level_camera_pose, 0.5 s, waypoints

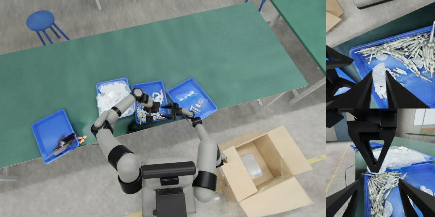R -20 1169 474, -100 0 2, 2 -1 100, 59. L -72 1159 468, 14 99 -3, -98 14 13, 20. Camera 1284, -1 92 39, 100 1 0
R495792369400500502502499600059 L482790367514599497402514513020

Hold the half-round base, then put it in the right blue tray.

R482793367400504501501500600059 L482790367514599497402514513000
